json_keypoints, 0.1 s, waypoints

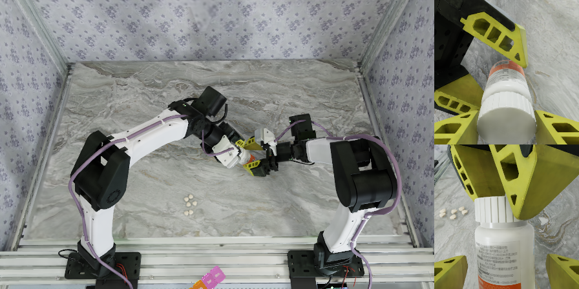R 295 -101 89, 3 94 -33, 100 -6 -6, 62. L 299 -62 121, -5 -62 -79, -54 68 -50, 40. Camera -164 -15 963, 50 0 -87, -1 -100 -1
{"right": {"points": [290.5, -214.0, 128.2, 254.0, -98.4, 91.2, 335.4, -103.2, 86.0]}, "left": {"points": [305.1, 12.3, 215.4, 283.0, -41.5, 106.3, 315.3, -81.9, 135.9]}}

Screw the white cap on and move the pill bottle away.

{"right": {"points": [290.6, -227.0, 133.3, 256.6, -111.9, 92.2, 338.7, -117.7, 90.7]}, "left": {"points": [307.2, 21.2, 233.1, 294.9, -49.4, 136.4, 307.7, -61.6, 145.7]}}
